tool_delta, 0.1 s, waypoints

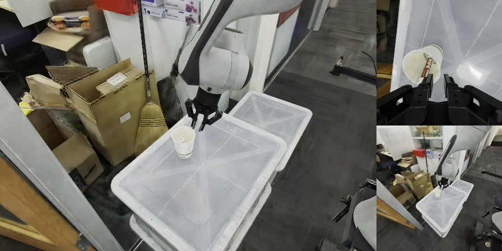R 7 565 577, -29 95 -10, 91 24 -33, 19. Camera 727, -3 70 71, 100 5 0

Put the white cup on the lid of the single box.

R502502525500501500501
